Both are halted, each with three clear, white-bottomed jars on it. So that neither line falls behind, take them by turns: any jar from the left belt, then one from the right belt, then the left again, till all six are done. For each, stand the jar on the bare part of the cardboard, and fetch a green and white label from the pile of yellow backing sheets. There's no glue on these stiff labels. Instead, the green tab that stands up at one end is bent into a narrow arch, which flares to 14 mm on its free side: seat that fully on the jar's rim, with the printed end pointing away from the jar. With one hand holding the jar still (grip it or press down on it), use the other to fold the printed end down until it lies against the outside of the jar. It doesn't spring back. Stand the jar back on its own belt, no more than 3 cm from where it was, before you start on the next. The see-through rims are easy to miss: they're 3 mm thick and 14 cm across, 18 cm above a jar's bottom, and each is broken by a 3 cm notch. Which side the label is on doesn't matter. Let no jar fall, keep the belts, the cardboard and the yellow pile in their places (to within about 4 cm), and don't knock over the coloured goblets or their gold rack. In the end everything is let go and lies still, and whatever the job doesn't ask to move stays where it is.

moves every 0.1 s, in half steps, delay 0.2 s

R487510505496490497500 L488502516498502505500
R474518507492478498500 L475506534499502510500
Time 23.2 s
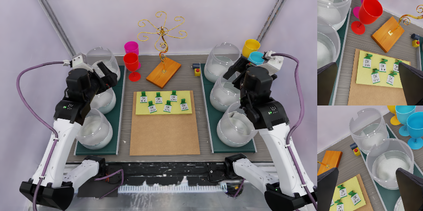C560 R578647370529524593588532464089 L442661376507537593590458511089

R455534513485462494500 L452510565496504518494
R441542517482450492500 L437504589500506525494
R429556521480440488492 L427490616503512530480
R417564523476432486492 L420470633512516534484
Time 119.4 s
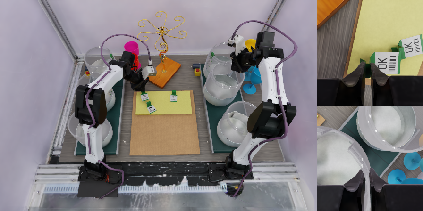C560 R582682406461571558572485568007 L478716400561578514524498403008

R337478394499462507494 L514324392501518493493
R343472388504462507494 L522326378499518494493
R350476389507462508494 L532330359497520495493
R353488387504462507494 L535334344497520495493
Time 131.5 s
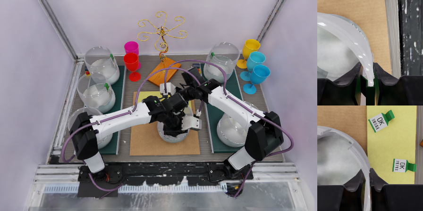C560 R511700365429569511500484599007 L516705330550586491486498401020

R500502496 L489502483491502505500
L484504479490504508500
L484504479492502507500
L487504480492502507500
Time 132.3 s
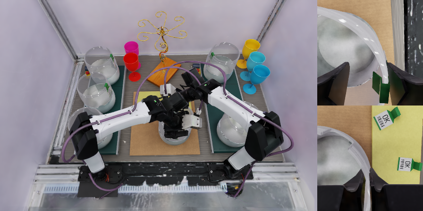C560 R511701363430571509499487599007 L517705331551586493487500401054

R497496506 L504496498
R497496506 L503498501
R497496506 L504498503
R497496506
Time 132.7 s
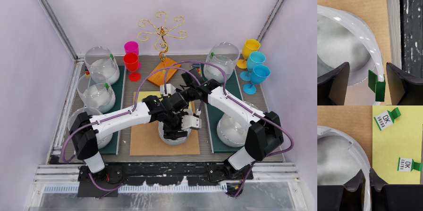C560 R511701363430571508499487599007 L516705330550586491487498401054

R498498505
R497498504
hold
hold
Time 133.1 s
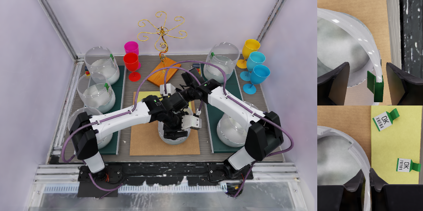C560 R511701364429570509499486599007 L516705330550586491487498401054

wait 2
R500478500497500499494 L501474497504502491500
R500456500495500498494 L500446491509502484500
R500456500 L502412492513502474500
R501466502 L502386495517502468500
R503494496494500497494 L503376496513502474500
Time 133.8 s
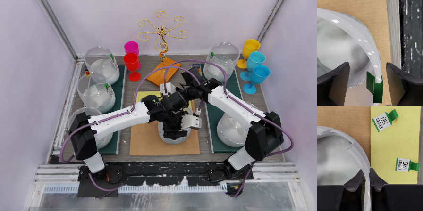C560 R511698364429570509499486599007 L516702330552585492486499401054

R508510493490502494494 L504378498507502484500
R507508496493502495494 L480398497502496495500
R504506498494502497494 L453422494494490501500
R516490500493510495494 L411456501489482506500
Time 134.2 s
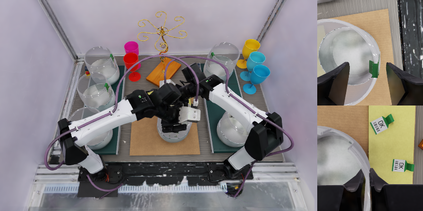C560 R510695364429569509499486599007 L518680331566575499487511401054

R526474502490516494494 L381462508489476504500
R545446519494524497494 L353462528494468497500
R558430534498532496494 L337474532496466493500
R580428559501538497494 L331504533498464496495
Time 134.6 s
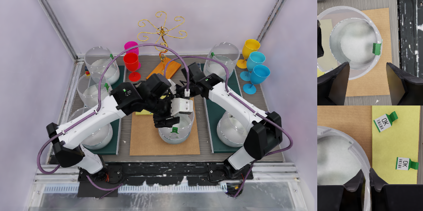C560 R511694363430571507500490599007 L508669333568573504495510401054

R596434571504542498494 L334528534497464499495
R612454580503544496494 L340542538500462504493
R622474586502546495494 L344546540502460508500
R631494588499546494494 L347544536506458511494
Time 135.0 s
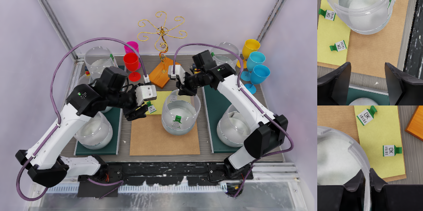C560 R521682372430569520516489598007 L481663340571567524521513403049

R634506591496548493494 L346542535508456514500
R639510590497548495494 L344542531507452517495
R642508588499546494494 L344542531506450519500
R646504582500546496494 L344548528502452520500
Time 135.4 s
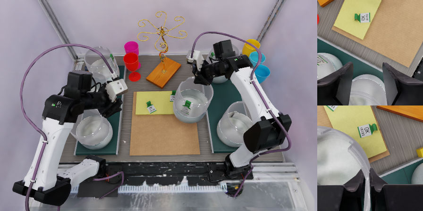C560 R540680386437569535539489592007 L455664347559565549549520415043

R646500579502546495494 L344554528501454518500
R649500568502544495494 L349564524501460515500
R649500560502542495494 L352572522502466512500
R649504546503540494494 L376570520508476507500
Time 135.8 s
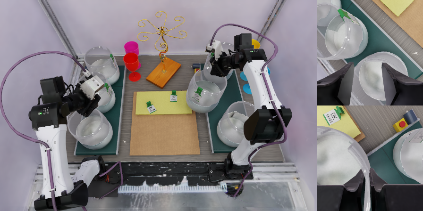C560 R561681399446570547558490581007 L429667352533565568572529437041

R648506533503540494494 L395562521514482504500
R638516518503538494494 L431550520514492501500
R629520514507538492494 L455540518514498501500
R604534502505534493494 L479524516510504501500
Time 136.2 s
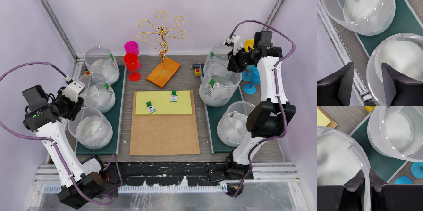C560 R583682405456570557572490568007 L409676352516565575583532454041

R581552490502532495494 L492520514507504501500
R551546485500524496494 L497518511
R533522489505520493494 L498522508
R522500495511514492494 L500524504
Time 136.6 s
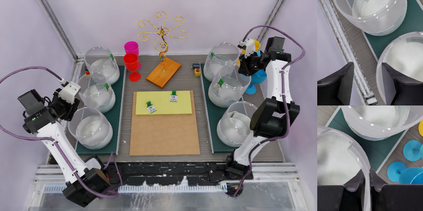C560 R597690405464571560581492558007 L405677354514561578583536457041

R518498495511512492494 L500526504
R515494494509510491494 L499524503
R516490496507510492494 L499514503
R516486496507508492494 L497506504
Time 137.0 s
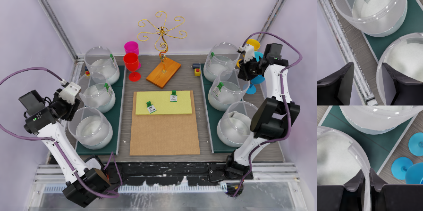C560 R598696404466572561583493555007 L405678354515560578583536457041

R516486496507508492494 L498504501
R515488494505508493494
R514486492505508493494
R515488494505506493494
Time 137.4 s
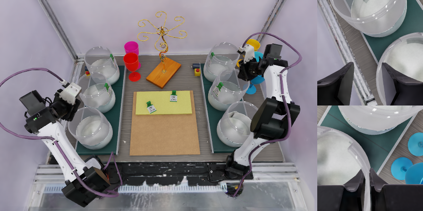C560 R598696404467571562584492554007 L405679355516560578583535456041

R511488496503506494494
R509490500503504496494
R507498501
R503502501
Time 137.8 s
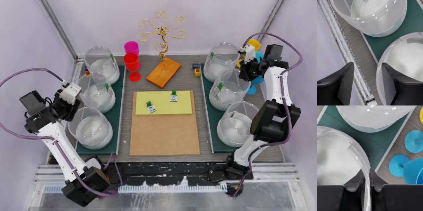C560 R599694403470571564585489552007 L405679355516560578583535456041

hold
hold
hold
hold
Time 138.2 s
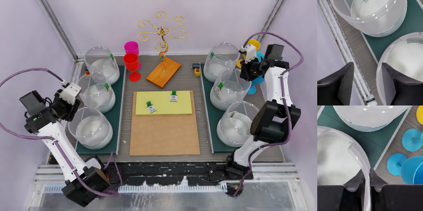C560 R600694403471571564585488551007 L405679355516560578583535456041

R498512501
R498520501
R498520501500498500534
R498514501500498500534
R499506503502498499530
R499508498
R497514495
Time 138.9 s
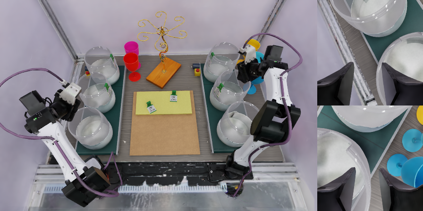C560 R600695404472570565586488550039 L405679355516560578583535456041

R496518493494498501500
R496518493494498501500
R496492493502498499500
R497468495507498496500
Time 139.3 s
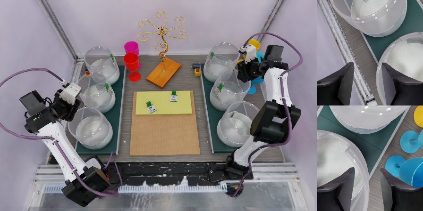C560 R600694404472570566586487550040 L405679355516560578583535456041

R498426496518498492500
R499388498528498489500
R483374502529492491500
R465372508526486493500
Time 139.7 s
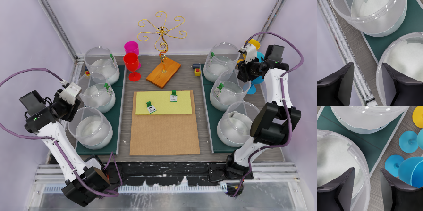C560 R600691403473568568586485549040 L405679355516560578583535456041

R433400512514478497500
R407434510503472501500
R371474510492466502500
R354502509486462503500
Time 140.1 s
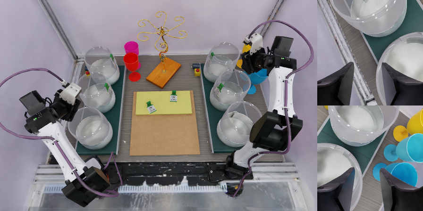C560 R596673405472558576583474550040 L405680354516560578583535456041

R344544511479460503493
R340576512474460503493
R343604509473458501491
R348618506474458498500
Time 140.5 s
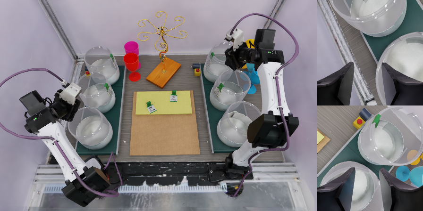C560 R574670406457560568571476566037 L405680354516560578583535456041

R358636503475458496494
R363644504477454492500
R368648504481452490500
R368650502484450488500
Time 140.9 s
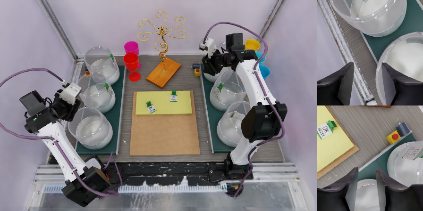C560 R550685405444567549555486582028 L405680354516560578583535456041

R375644498487450489500
R382638497489452488500
R398620497490456490500
R411600501492458490500
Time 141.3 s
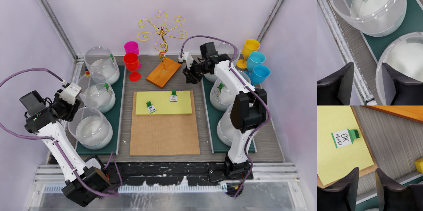C560 R531706404439574528534493594027 L405680354516560578583535456041

R433562507499466494500
R453538505500474496500
R473522497498482496500
R483514494496488497500
